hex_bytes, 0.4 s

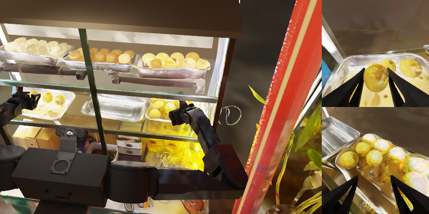R 75 979 994, -36 60 71, 89 -1 46, 77. L -623 965 1113, 27 28 92, 96 0 -28, 50. Camera 1036, 0 69 73, 100 0 0

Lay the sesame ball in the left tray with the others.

86E7E98897F97F08053766A17408B689F55E7BD827
